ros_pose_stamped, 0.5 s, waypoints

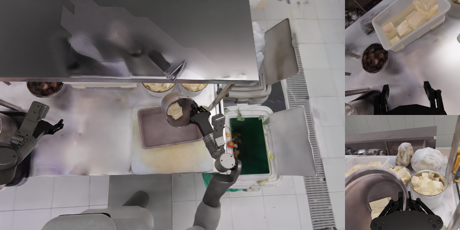R 467 -291 242, 91 37 -17, 36 -93 -12, 6. L 405 247 297, 68 -3 -73, -35 -89 -29, 71. Camera 225 -158 1054, 24 -5 -97, -1 -100 5
right_pose: {position: {x: 0.4673, y: -0.2910, z: 0.2420}, orientation: {x: -0.756, y: -0.102, z: -0.626, w: 0.162}}
right_gripper: {position: 0.0062}
left_pose: {position: {x: 0.4048, y: 0.2474, z: 0.2974}, orientation: {x: -0.904, y: 0.223, z: -0.358, w: 0.072}}
left_gripper: {position: 0.0710}

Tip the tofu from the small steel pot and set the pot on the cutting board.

right_pose: {position: {x: 0.3863, y: -0.4345, z: 0.2598}, orientation: {x: -0.774, y: -0.005, z: -0.633, w: -0.001}}
right_gripper: {position: 0.0000}
left_pose: {position: {x: 0.4049, y: 0.2476, z: 0.2975}, orientation: {x: -0.904, y: 0.222, z: -0.358, w: 0.071}}
left_gripper: {position: 0.0722}
